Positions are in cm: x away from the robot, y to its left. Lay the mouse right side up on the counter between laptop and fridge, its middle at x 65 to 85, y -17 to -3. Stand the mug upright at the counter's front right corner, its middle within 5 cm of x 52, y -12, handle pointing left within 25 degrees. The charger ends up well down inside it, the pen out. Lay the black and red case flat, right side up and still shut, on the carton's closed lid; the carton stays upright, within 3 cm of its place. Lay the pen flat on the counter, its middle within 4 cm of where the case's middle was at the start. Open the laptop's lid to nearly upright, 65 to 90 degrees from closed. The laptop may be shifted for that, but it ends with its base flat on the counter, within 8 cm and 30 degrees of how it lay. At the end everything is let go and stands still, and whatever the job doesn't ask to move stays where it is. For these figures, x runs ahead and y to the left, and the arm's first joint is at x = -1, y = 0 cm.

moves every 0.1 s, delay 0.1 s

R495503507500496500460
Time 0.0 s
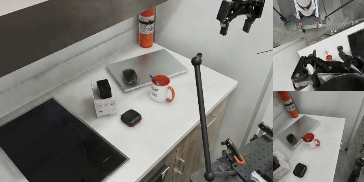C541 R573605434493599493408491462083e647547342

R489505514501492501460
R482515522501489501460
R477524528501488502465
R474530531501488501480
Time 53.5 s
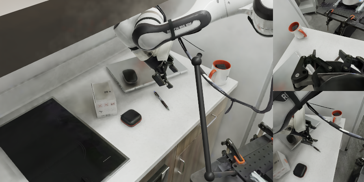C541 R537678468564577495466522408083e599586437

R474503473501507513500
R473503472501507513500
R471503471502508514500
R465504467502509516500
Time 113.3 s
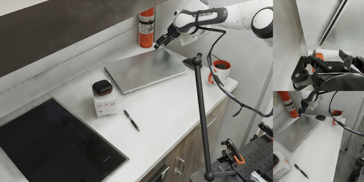C541 R528694565448582522435478427083e618610451

R501500500493523510500
R503500499492523509500
R505500499492524509500
R505500499492524509500
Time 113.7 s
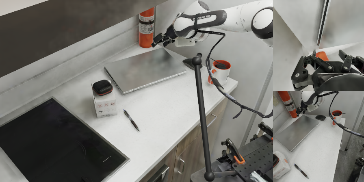C541 R526694567444577530423464448083e618610451

R503502497493518506500
R503503496494512504500
R503504496495508503500
R503505498496507503500
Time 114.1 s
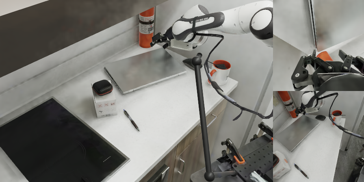C541 R525695567443576532419456462083e617610451

R504505498497505502500
R505505499498504501500
R505504499
R505503499
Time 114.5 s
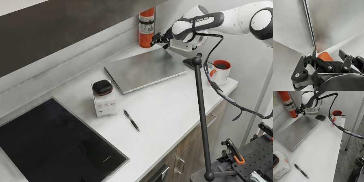C541 R525696566443576532419453465083e617610451

R505502499
R505502499
R504502499
R503500499
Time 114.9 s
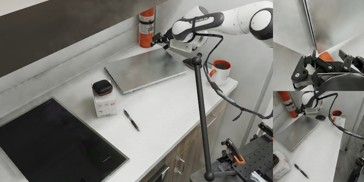C541 R525697567443575533418452467083e617610451

R502498498
R501497498
R501496498
R501497499
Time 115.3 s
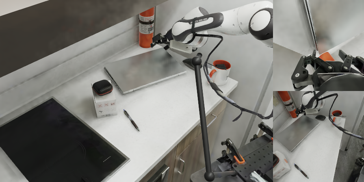C541 R526697566443575533418453468083e617610451

hold
hold
R500502499
R500502499
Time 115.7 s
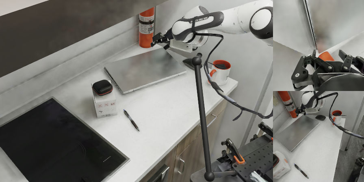C541 R526696566444576533418453467083e617609451

hold
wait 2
R496500499
R491500496
R486500493
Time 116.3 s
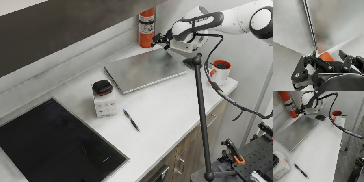C541 R526696566444576533418453467083e616609451

R482500491
R483500493
R484500492
R484497492500500501500
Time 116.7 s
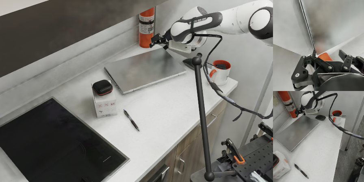C541 R524696565444576533418454466083e616609450

R484495491
R484492491500499501500
R484489490500498501500
R484486489500497501500
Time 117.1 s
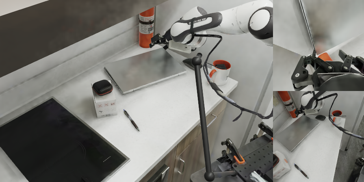C541 R524696565444576534418454466083e616608450

R484483488500497501500
R484480488501496501500
R484478487501495502500
R484476486501495502500
R485474485501494502500
R485473485501494502500
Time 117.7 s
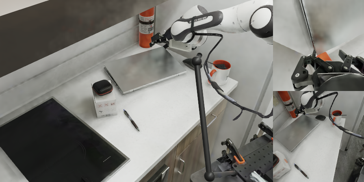C541 R524694565444576533418456464083e616606450

R485472484501494503500
R485472483501494503500
R485472483501494503500
R486472482501494502500
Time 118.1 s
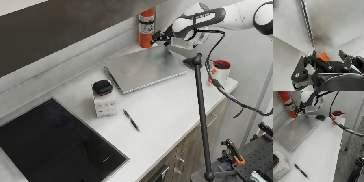C541 R525690564443575533419456461083e618604450

R486472482501493502500
R486472481501493502500
R486472480501493502500
R486472480501493502500
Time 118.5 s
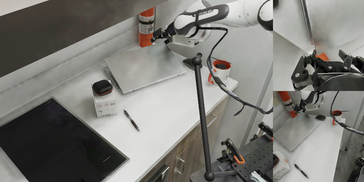C541 R525686562441574532421456458083e621600449

R486472479501493502500
R487472479501493502500
R487472478501493502500
R487473477501493502500
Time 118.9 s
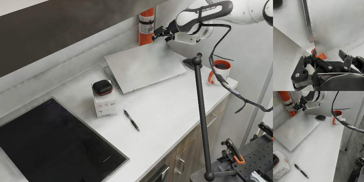C541 R526682561440573532423456454083e623597449

R487473477501493502500
R487473476501493501500
R487474476501493501500
R488474475501492501500
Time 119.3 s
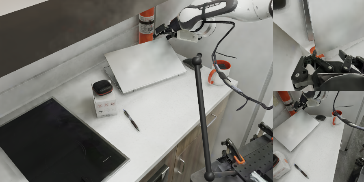C541 R527677559438573531424457451083e627594448

R488474474502492501500
R488474473502492501500
R488474473502493501500
R489475473502493501500
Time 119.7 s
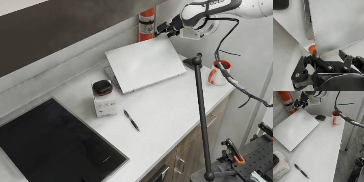C541 R528673556437572530426458447083e630590447

R489475472502493501500
R489475472502492501500
R489476472502492501500
R489476472502492501500
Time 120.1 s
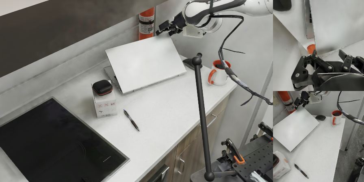C541 R529669552436571529429459443083e634586445

R490476471502493501500
R490476471502493501500
R490476470503493501500
R491476470503493501500
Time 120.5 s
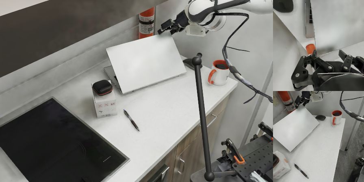C541 R531666549435571528431460440083e637583443

R491476470503493501500
R491476470503493500500
R491477470504493500500
R491477470504493500500
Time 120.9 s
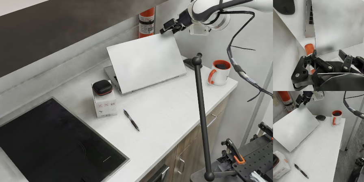C541 R533662545434570527433462436083e641580441

R491477470504492500500
R492477470504492500500
R492477470504492501500
R492478470504493501500
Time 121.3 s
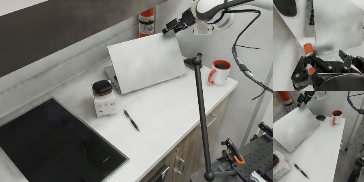C541 R535659540434570526435465432083e644577438

R493479470505493500500
R493479470505493500500
R494480469505493500500
R494481469505492500500
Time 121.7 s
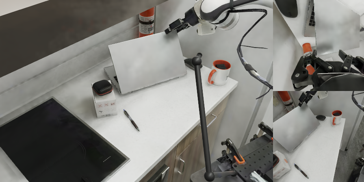C541 R537657536433570526438467429083e649574436

R495481469505492500500
R495483469505492500500
R495483469504493500500
R496485469505493499500
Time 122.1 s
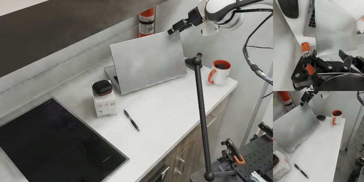C541 R539654531432569526441471425083e653572433

R496485469505493499500
R497486468505493499500
R497487468505493499500
R498488468505492499500
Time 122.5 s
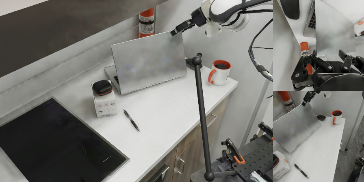C541 R542652525432568526444475421083e657570429

R498489468505492498500
R498491468505492498500
R499492468505492498500
R499493468505492498500
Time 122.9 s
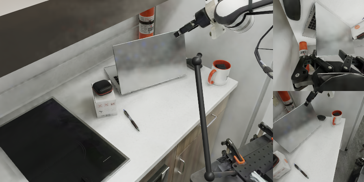C541 R544651521432568526448479417083e660568426

R499494469505493498500
R497494473504494498500
R497495479503495499500
R498495485502496499500
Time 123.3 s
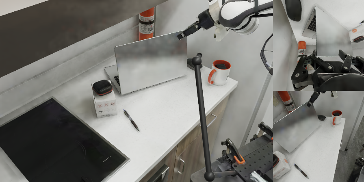C541 R546650516431568526451483415083e664567423

R499496489501496499500
R500495492501497499500
R501493495501497499500
R501491497501497500500
